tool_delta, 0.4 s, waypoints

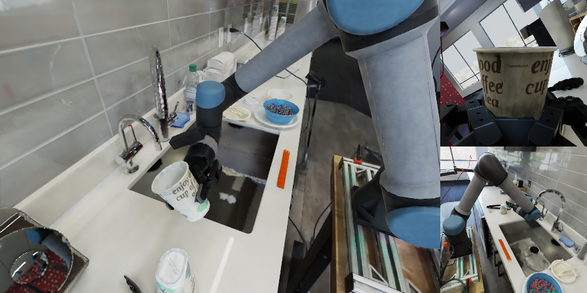R -53 365 287, -15 0 -99, -85 51 13, 68. Camera 532, 3 61 79, 100 -5 0

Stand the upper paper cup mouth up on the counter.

R462522492500501438500
